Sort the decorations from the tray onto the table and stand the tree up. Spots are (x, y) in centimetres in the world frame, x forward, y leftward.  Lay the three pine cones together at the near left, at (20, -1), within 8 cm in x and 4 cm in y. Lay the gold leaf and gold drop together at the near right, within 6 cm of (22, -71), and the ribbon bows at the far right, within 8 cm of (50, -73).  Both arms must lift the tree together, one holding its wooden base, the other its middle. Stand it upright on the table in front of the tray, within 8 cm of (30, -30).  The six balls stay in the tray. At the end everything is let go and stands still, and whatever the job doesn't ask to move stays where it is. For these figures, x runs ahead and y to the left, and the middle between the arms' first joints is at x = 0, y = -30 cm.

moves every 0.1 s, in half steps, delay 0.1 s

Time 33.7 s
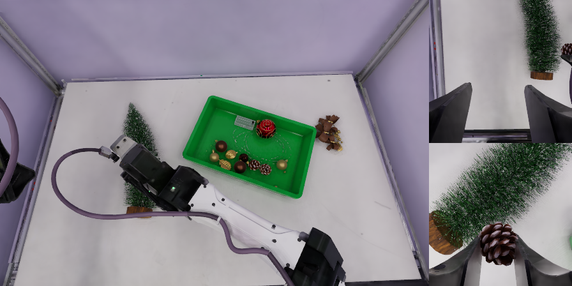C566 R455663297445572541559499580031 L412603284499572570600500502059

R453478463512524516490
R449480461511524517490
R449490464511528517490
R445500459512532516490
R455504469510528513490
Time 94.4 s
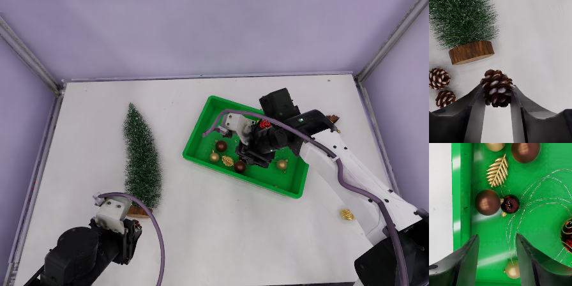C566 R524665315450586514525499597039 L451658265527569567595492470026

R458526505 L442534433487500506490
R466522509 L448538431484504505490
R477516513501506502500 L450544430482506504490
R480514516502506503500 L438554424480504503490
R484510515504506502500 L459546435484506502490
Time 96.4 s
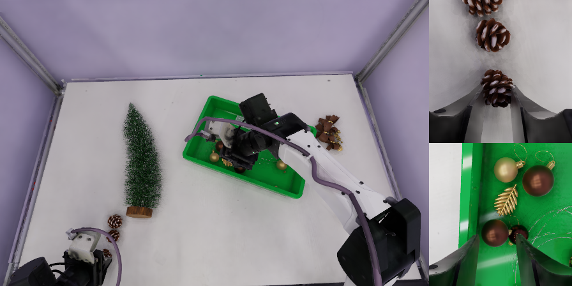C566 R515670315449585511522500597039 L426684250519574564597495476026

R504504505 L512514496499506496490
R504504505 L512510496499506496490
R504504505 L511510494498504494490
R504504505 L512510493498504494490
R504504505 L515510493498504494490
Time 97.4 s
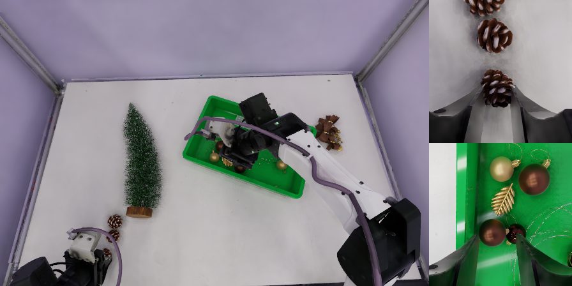C566 R515670316450585513524499597039 L426685250519574564597495476026

R502504499 L514510492498504494490
R500504497 L515510493498504494490
R500504497 L515510493498504494490
R502504499 L512510493498504494490
R500504497 L512510493498504494490
R500504497 L512510493498504494490
R502504499 L515510493498504494490
R500504497 L514510492498504494490
R500504497 L512510493498504494490
R500504497 L512510493498504494490
R500504497 L514510492498504494490
R500504497 L515510493498504494490
R500504497 L514510492498504494490
R500504497 L512510493498504494490
R494514502499502498500 L512510493498504494514
R488526504498504497500 L514510492498504494513
R479540509496508495500 L514496492498504494512
R474548513496510495500 L514480489498504494500
R477542516499508496500 L513450484498504494500
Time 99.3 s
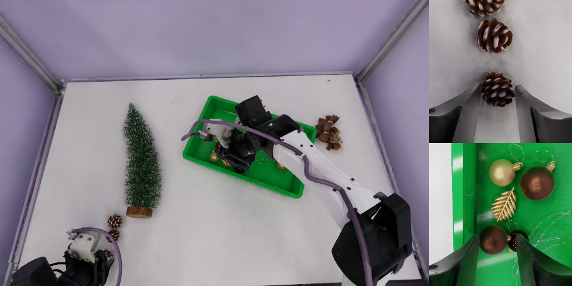C566 R513675316452587512526501597039 L426685250519574564597495476038

R482530519502506499500 L512420480498504494500
R486514521506506501500 L512414480499504493500
R489508521507504502500 L520418487494504492500
R490510520507502502500 L528428491487504490500
R493514513 L530436497486504488500
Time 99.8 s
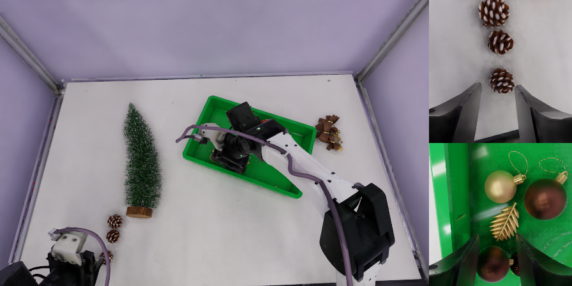C566 R511683318454588512529502596039 L425670251518572567597498477038

R495522509 L525448519474492487518
R495522507 L519466531464482487518
R498522504 L518478532464480490512
R502518499 L508486537469474493517
R502514496 L503484536479474496516
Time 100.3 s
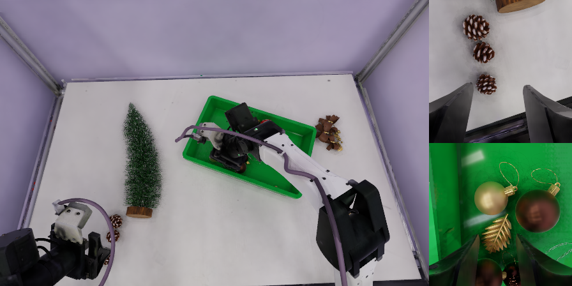C566 R510686320453587514529500596039 L430662256523582553596488477058

R503510495 L503480536486476496511
R503508495 L503480536489482496500
R503508495 L504484528490484497500
R504508492 L505484519493488498500
R505508493 L506484518494490499516
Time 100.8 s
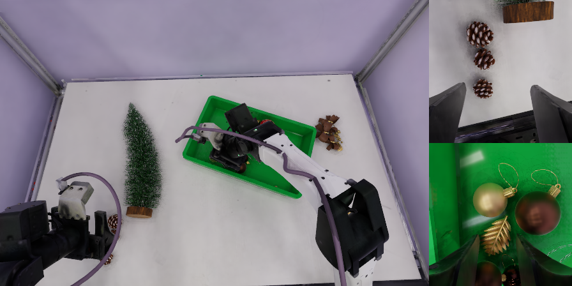C566 R509686320453587514529500596039 L430661263520587545598484488071

R505508493 L505486516494492499516
R503506495 L505486516493492498512
R503506495 L507488515493492498500
R503506495 L506490508496494498500
R503508495 L506490501
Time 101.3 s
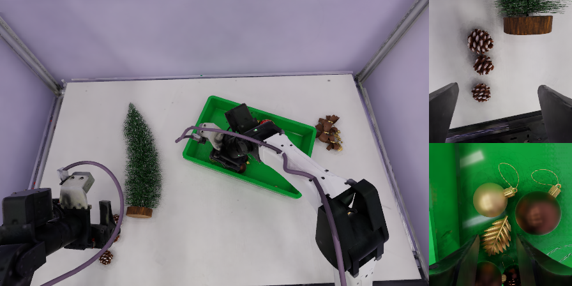C566 R509686320453587514529500596039 L431660267518588543598483493087

R503506495 L503490498
R503506495 L503490498
R503506495 L503490498
R503506495 L503490498
R502508493 L503490498
R502506493 L505492496
R502504496 L503494495
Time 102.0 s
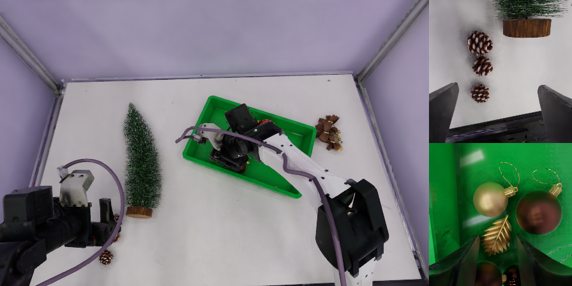C566 R510687320453587514529500596039 L431659268518588543598483494087

R502504496 L502498493
R502504496 L501500492
R502504496 L501500492
R502504496 L501500492
R502504496 L501500492
R502504496 L501500492
R502504496 L501500492
R502504496 L501498494
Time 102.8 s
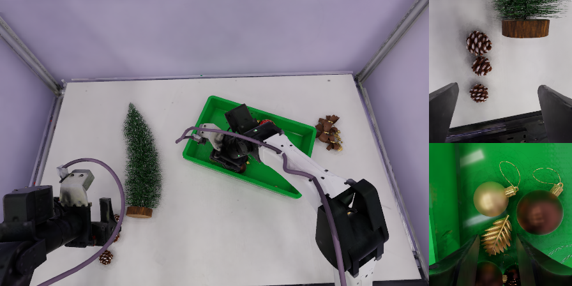C566 R510687320453587514529500596039 L431659267518589543598483494087

R502504496 L500498497
R502504496
R502504496
R502504496500500500461 L500498513497498500500
R502504496500500500461 L500496526493496498500
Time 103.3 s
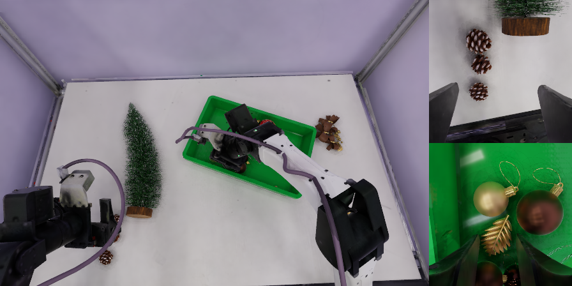C566 R510687320453587514529500596034 L431659267518589542598483495087

R502504493497500500472 L498498555488492497500
R502504493497500500472 L497502574479488496500
R502504493497500500472 L497506574479488496500
R502504493 L497504574478486495500
R502504493 L497504571478486495500
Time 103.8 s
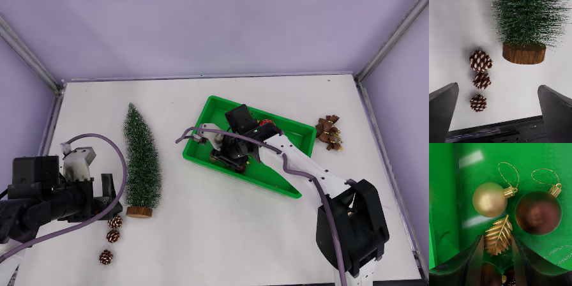C566 R510687320453587515529500596029 L431658280518592536598481501087

R502504493 L498502572476484496500
R502492493 L497506574473484495500
R502480493 L497508571471484495500
R501472494 L498508565471484495500
R502442496 L505514562469484493500
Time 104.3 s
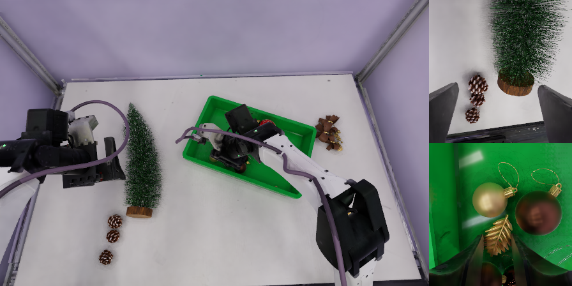C566 R510687320453587515529500596029 L430656299517595527597479512087

R502414496 L512520557467484493500
R498400501 L515522544468486495500
R497384502 L529532533471490495500
R500378497 L537540522475494497500
R503384495 L540538515480496498500
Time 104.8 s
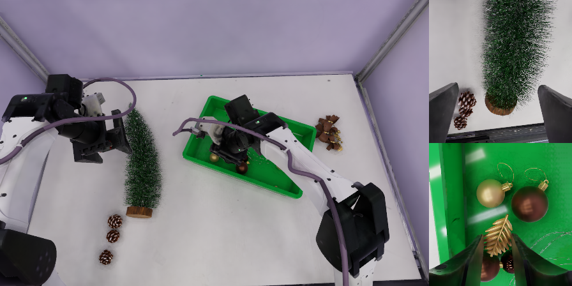C566 R509677320454588513529501596029 L432659314518597517595478522087

R524388481501508502490 L535536508484498500500
R544398468500514500490 L525532503486496498500
R553408464500516500490 L516526500487496500500
R570416460504524502490 L509520498490496500500
R582434459504532502490 L504518492491498502500
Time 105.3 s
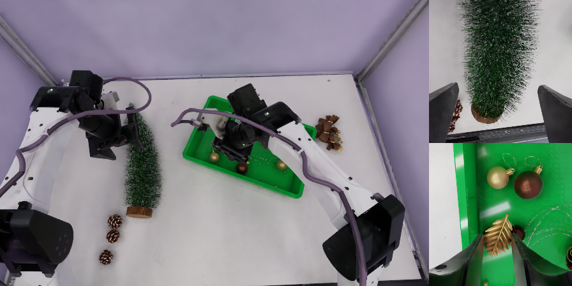C566 R512665317455588514533502595029 L438663318519597513595478524087

R587452462504536502490 L501516489493500501500
R587456478508542504490 L499514488493500501500
R583458483512542506490 L499514488493500501500
R576460483512540506490 L499514488493500501500
R578460482513542507490 L499514488493500501500
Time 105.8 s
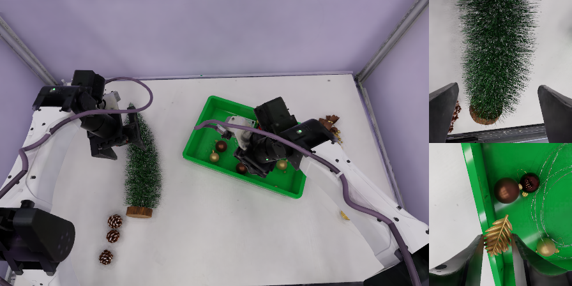C566 R527663306461590519551504586029 L439663318519597513595478524087

R579460484515542506490 L499514488493500501500
R576466483514540504490 L499514488493500501500
R579466481514542504490 L499514488493500501500
R581470480514542504490 L500514490493500501500
R577474478511540504490 L500514490493500501500
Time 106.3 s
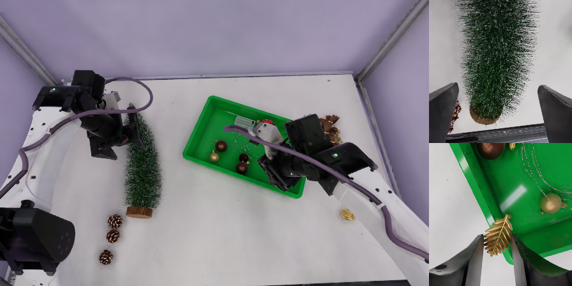C566 R542662299466589529569503573029 L439663318519597512595479524087

R580474478511540504490 L500512490493500501500
R578476477512538503490 L499512493
R585482469511538501490 L501510494
R562480482510528503490 L501510494
R562482482511528501490 L500508497
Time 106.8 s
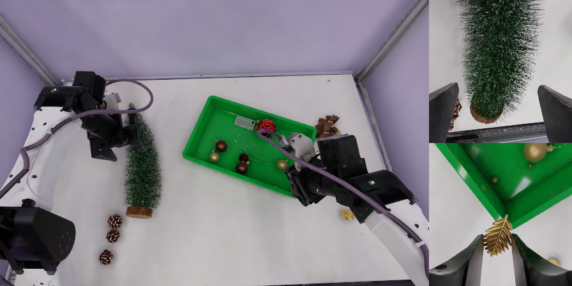C566 R556662291473589537583502556029 L439664317519598510595479525087

R567486478508530501490 L500506497
R581494464506534501490 L500506497
R563486476507528499490 L500506497
R562488472507526499490 L500506497
R564494465504528499490 L500506497
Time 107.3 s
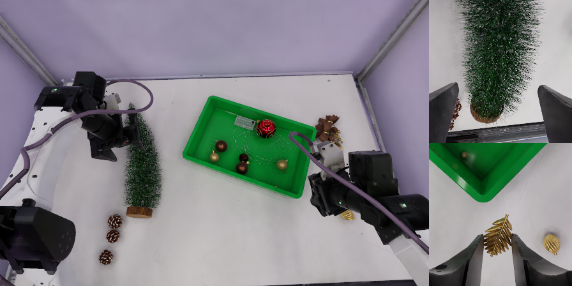C566 R568662285480588543591501541029 L439664317519598510595479525087

R583502453503534500490 L500506497
R562494466504526499490 L500506497
R558494464504524499490 L500506497
R559498461503522500490 L500506497
R576504451501528502490 L502504499
